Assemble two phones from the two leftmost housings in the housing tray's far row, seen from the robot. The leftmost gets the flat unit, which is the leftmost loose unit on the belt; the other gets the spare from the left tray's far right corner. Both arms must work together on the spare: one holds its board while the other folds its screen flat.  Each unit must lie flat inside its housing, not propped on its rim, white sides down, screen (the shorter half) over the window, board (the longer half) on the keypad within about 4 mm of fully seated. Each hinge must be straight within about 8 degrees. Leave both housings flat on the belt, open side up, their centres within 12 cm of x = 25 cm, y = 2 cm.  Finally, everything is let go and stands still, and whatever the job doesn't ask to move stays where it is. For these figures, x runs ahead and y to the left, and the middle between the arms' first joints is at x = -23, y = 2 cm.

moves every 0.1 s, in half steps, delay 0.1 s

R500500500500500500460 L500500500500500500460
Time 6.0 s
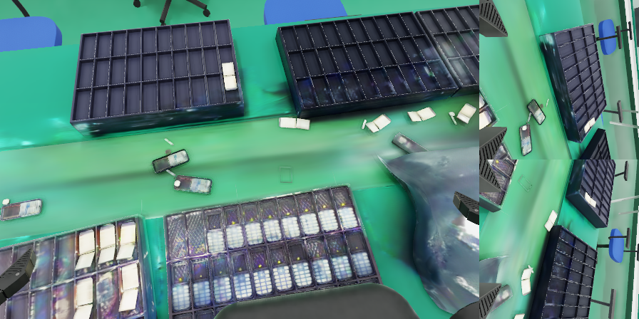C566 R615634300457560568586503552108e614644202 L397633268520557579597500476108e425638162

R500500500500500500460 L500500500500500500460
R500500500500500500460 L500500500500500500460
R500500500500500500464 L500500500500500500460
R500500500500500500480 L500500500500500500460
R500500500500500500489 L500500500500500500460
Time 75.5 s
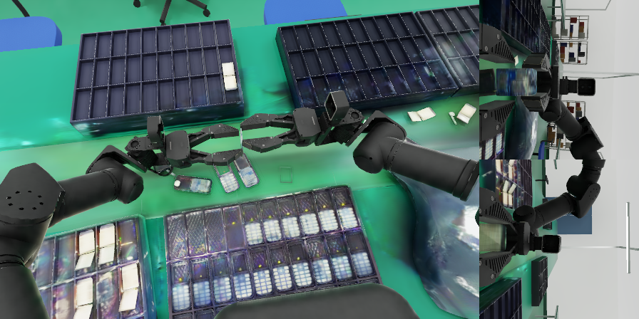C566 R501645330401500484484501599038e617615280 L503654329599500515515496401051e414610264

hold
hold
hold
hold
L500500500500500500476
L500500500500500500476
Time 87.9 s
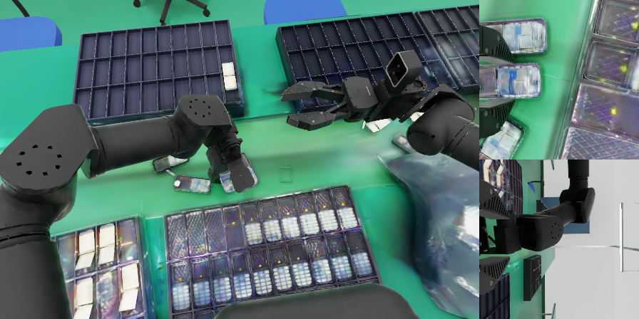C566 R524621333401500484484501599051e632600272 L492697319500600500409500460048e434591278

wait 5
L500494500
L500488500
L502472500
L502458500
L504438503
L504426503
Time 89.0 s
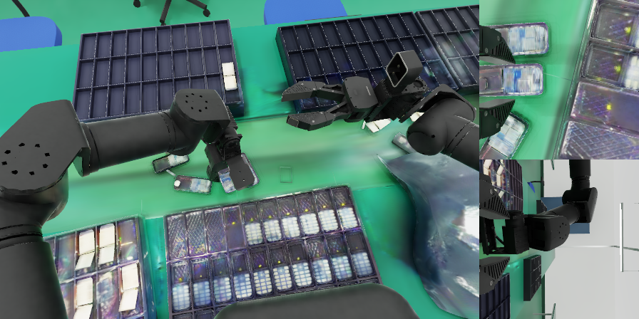C566 R524621333401500484484501599051e632600272 L491689319499600499409499459048e432587278

L503426505e481472491
L504434503e483478491
L504464501
L506488501
hold
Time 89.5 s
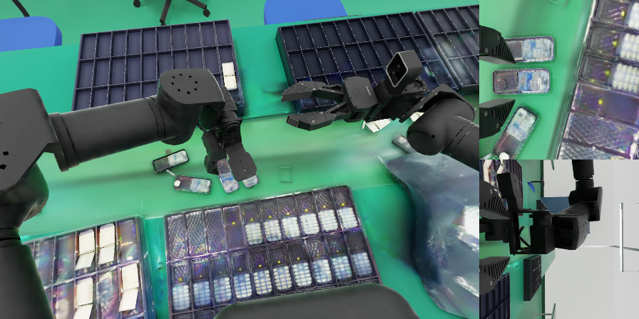C566 R524621333401500484484501599051e632600272 L492677320500600500409500459048e429582276

hold
hold
hold
hold
hold
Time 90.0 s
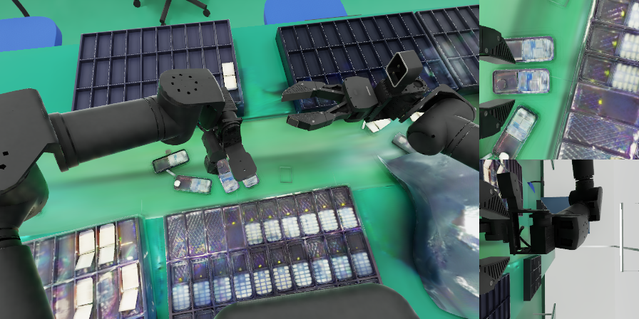C566 R524621333401500484484501599051e632600272 L492677320500600500409500459048e429582276

hold
hold
hold
hold
hold
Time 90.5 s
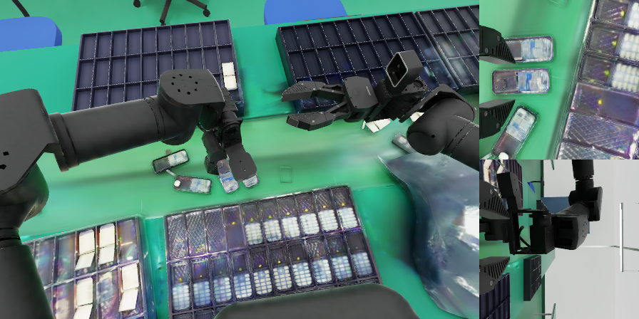C566 R524621333401500484484501599051e632600272 L492677319500600500409500459048e429582276

hold
hold
hold
hold
hold
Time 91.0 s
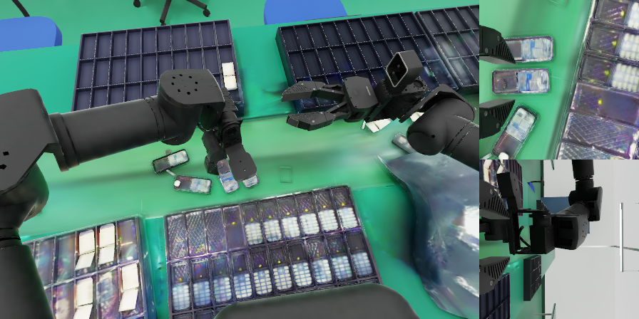C566 R524621333401500484484501599051e632600272 L492677319500600500409500459048e429582276

done
